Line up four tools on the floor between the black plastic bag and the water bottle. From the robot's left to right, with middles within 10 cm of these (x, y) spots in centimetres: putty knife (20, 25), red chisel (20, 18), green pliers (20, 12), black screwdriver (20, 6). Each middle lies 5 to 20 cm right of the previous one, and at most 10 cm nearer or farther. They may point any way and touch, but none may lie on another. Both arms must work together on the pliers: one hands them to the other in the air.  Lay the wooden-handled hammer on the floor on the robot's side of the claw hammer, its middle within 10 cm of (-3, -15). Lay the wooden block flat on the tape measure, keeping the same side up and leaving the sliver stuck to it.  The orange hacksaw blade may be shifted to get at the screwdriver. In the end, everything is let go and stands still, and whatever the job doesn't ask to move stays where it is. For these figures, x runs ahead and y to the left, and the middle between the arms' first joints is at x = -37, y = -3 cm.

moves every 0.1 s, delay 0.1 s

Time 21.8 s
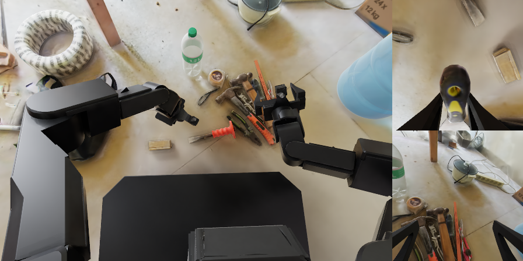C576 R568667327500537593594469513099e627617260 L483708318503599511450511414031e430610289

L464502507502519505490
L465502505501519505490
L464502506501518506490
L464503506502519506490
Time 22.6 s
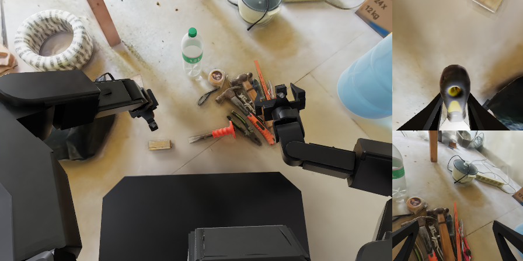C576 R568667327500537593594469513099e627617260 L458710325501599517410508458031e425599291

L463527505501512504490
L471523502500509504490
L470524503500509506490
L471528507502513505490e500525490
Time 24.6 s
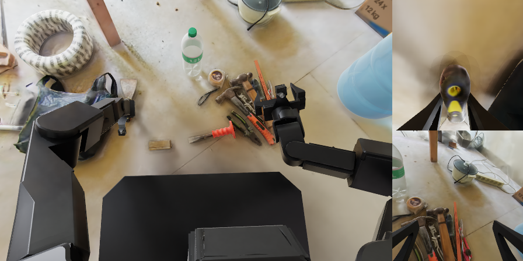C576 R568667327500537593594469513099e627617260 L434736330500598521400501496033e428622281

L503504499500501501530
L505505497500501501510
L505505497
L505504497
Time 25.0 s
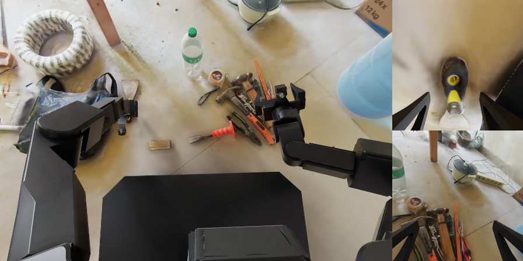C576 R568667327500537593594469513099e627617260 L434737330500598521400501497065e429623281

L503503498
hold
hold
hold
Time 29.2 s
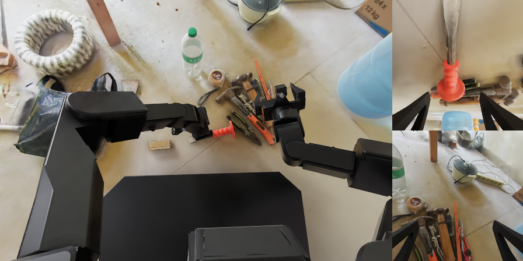C576 R568667327500537593594469513099e627617260 L519715306544590502477509597065e446616290

L506509502
L507511501501501501500
L507508498
L504507498500502500500
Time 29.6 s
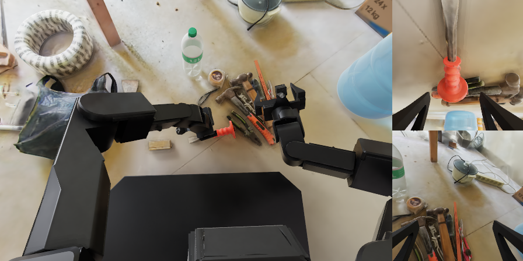C576 R568667327500537593594469513099e627617260 L524717306545589502480508598065e451618290

L502507500
L502508500
L503507499
L503506498500502501500
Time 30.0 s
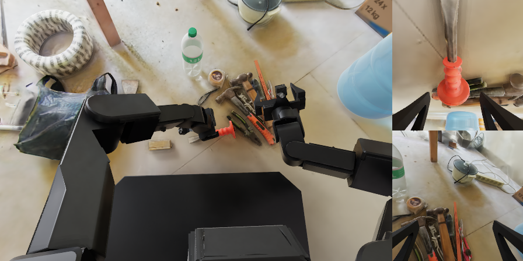C576 R568667327500537593594469513099e627617260 L526719306546589502481508598065e454619290

L500504499
L499502500
L498502500
L497502500
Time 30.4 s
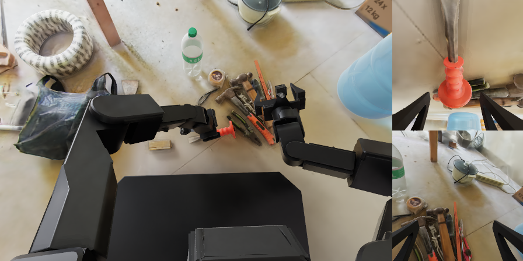C576 R568667327500537593594469513099e627617260 L527720306545589501482508598065e456620290

L498501499
L498501498
hold
hold
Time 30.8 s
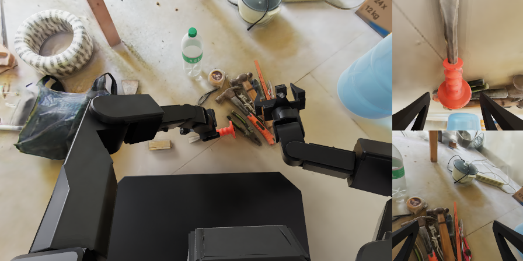C576 R568667327500537593594469513099e627617260 L526721306545589501482508598065e456620289

hold
L501510498
L502519496500499500500
L502516496
L504513499
L506512504
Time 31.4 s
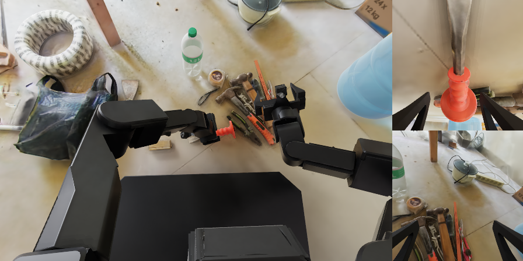C576 R568667327500537593594469513099e627617260 L527726303545589500482509598065e459624287

L507514506
L504510500
L502508501
L501507504
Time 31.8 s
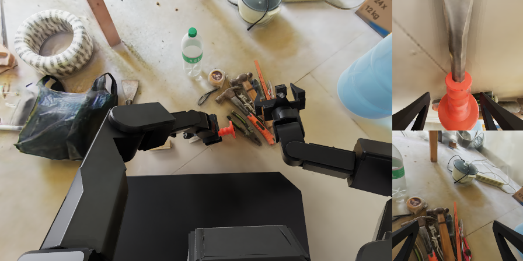C576 R568667327500537593594469513099e627617260 L529730304545589501482508598065e464626286

L503508503
L505507501
L504507501
L504507502
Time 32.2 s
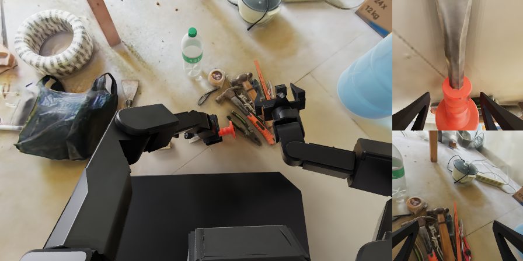C576 R568667327500537593594469513099e627617260 L531733304545589501482508598065e467628285

L502506502
L500503502
L500501502
hold
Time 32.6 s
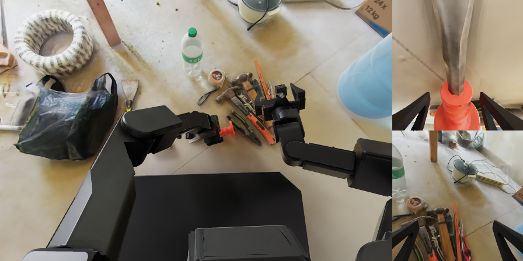C576 R568667327500537593594469513099e627617260 L531734304545589501482508598065e470629284

hold
hold
hold
hold
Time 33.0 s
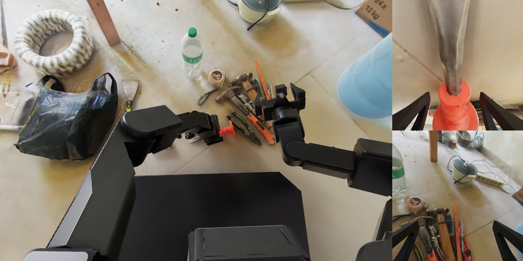C576 R568667327500537593594469513099e627617260 L531734305545589501482508598065e470629284

hold
hold
hold
L500500500500500500460
L500500500500500500460
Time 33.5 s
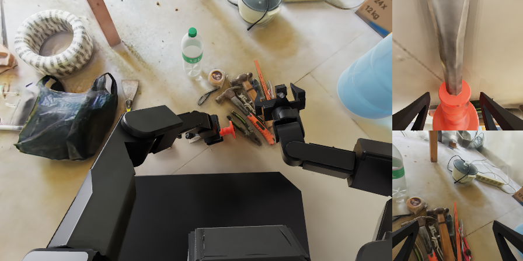C576 R568667327500537593594469513099e627617260 L531734305545589501482508598057e470629284

L500500500500500500460
L500500500500500500469
L500500499500500500469
L500500499500500500469
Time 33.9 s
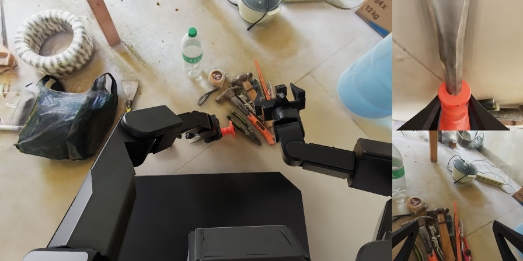C576 R568667327500537593594469513099e627617260 L531734305545589501482508598031e470629284

L500495502
L500490504
L499480505
L499472506
L499464509500499497490
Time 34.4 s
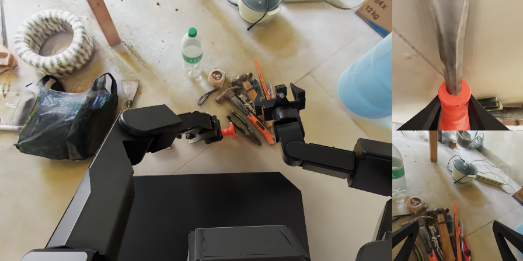C576 R568667327500537593594469513099e627617260 L531732303543590500483508598031e468627285

L501461510500498497490
L504472506500499497490
L505484503500500497490
L502492503
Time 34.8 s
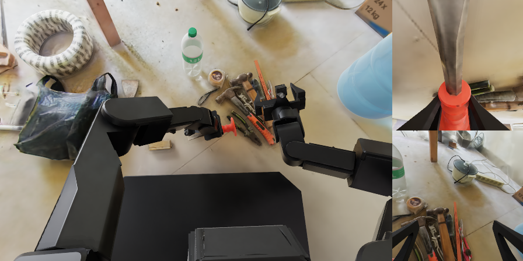C576 R568667327500537593594469513099e627617260 L531723305543590501483507598031e461622289

L501493505
L501493505
L501493505
L500494506
L498495506
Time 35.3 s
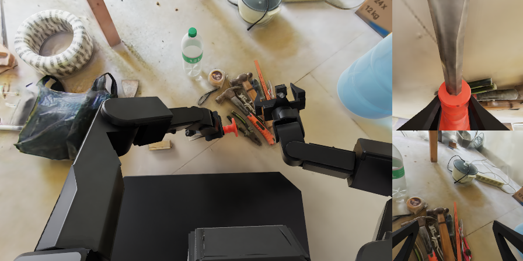C576 R568667327500537593594469513099e627617260 L531722304544590500483508598031e461622289

L498497505
hold
hold
hold
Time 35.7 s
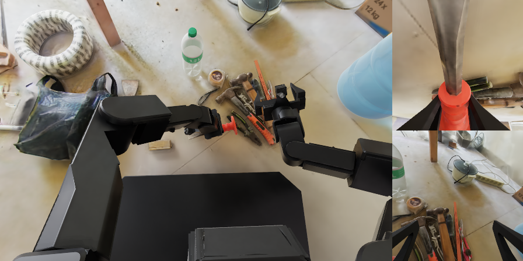C576 R568667327500537593594469513099e627617260 L531721306544590501482508598031e459621289

L489494507500493499490
L476489514500487499490
L473490513499489500490
L473491514500488501490
L477489514500487499490
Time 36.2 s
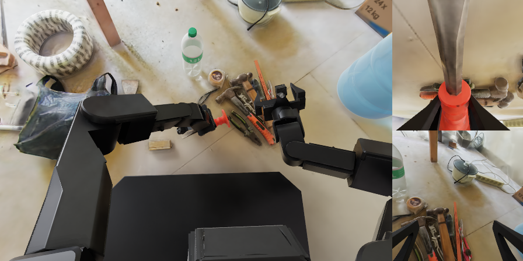C576 R568667327500537593594469513099e627617260 L521719311543590509466507594031e450620289

L484489507499491498490
L477494511500489500490
L473495515500486500490
L479496511500490499490
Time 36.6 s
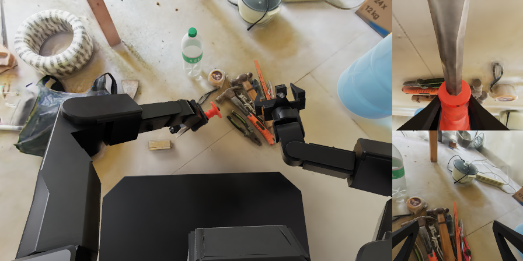C576 R568667327500537593594469513099e627617260 L513715317542589516450508586031e441618288

L476500510500489500490
L474501511499486500490
L479502507499490499490
L475504509500489500490
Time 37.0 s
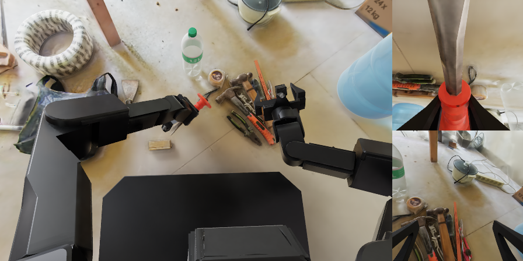C576 R568667327500537593594469513099e627617260 L503714323538589524435508576031e434618286

L472504512499485500490
L477504508499489500490
L474504509500489500490
L471504513500485500490
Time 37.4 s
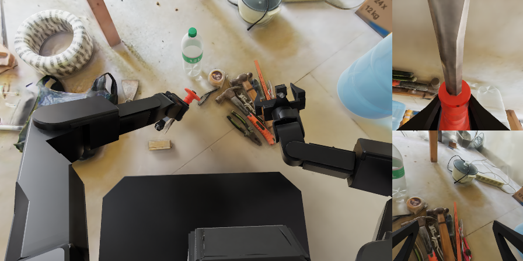C576 R568667327500537593594469513099e627617260 L493714328534589530423508563031e429618284

L474504511500488501490
L471504512500488501490
L468505514499485500490
L472505512500488501490
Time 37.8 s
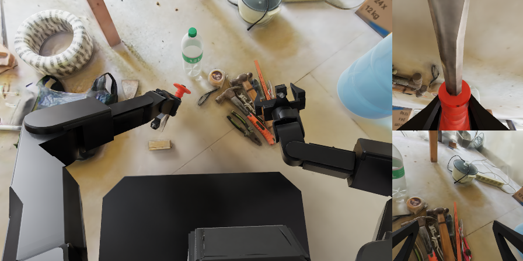C576 R568667327500537593594469513099e627617260 L485713332530589535413510549031e425618282

L467508514500487502490
L466509515500484501490
L471508512500488502490
L469514511499488502490
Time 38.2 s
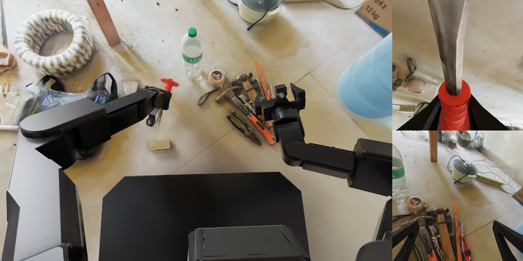C576 R568667327500537593594469513099e627617260 L475714338523589540406510532031e423619280

L466518514500485501490
L469519513500487502490
L475523511499488502490e515509501
L483524510499489500490
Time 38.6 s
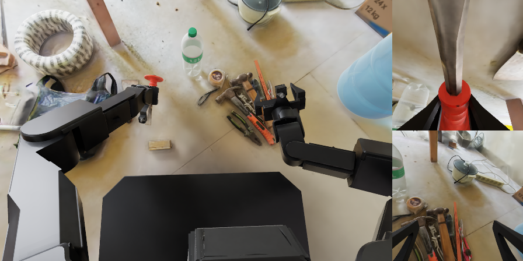C576 R568667327500537593594469513099e627617260 L461719344513589543401509513031e423621279

L487522509500492501490
L485519506500492502490
L486519502499494502490
L493519500499497501490
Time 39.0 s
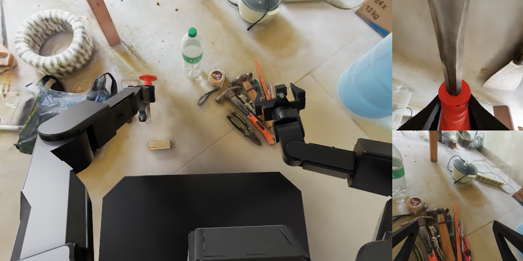C576 R568667327500537593594469513099e627617260 L456725347509589545400509502031e429625280

L499517500
L500514499
L499512498
L498511498
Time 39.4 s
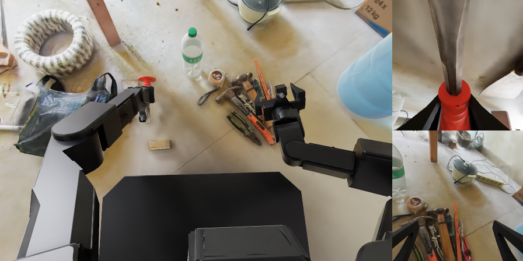C576 R568667327500537593594469513099e627617260 L455730348509589545400509500031e435627280

L499512497
L501512497
L502511497
L501509497
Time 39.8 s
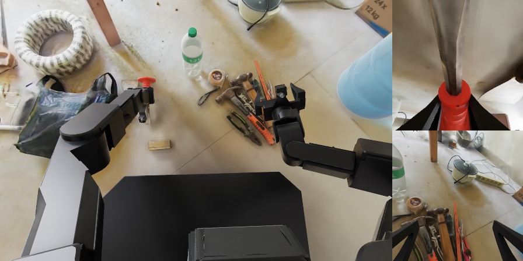C576 R568667327500537593594469513099e627617260 L454732348509589545400509500031e438629280

L500507497500499501535
L500505496500499501535
L502505496499500501530
L503506495499501500509
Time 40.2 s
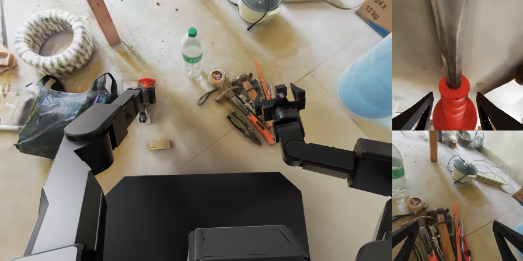C576 R568667327500537593594469513099e627617260 L454733349507589546400509499060e440629280

L503506495
L502504496
L501504496
L501504496
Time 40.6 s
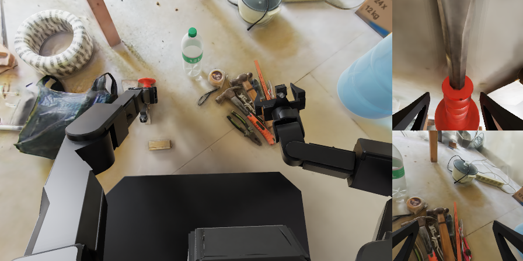C576 R568667327500537593594469513099e627617260 L455733349508589546400509499065e440630280

L500503497
L500502498
hold
hold
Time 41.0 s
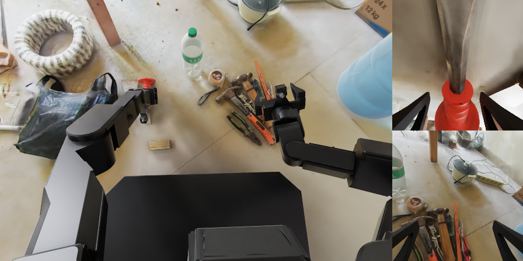C576 R568667327500537593594469513099e627618260 L455734348508589545400509499065e440630280

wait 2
R487507495498494500492 L500495500
R474515491495488499492 L500489499
R476515491496489499500 L501487500
R474511494497489499491 L496485500
R470514492496487498491 L493482501
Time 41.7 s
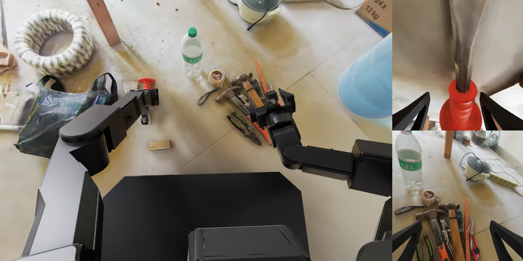C576 R560672323487543590591470527089e626618261 L456733346508589544400509499065e436629279

R475513494497490498500 L496481502
R476516494496490498494 L493475496501502500500
R472517493495487498494 L490468489
R477514495496490498500 L490469490501503499500
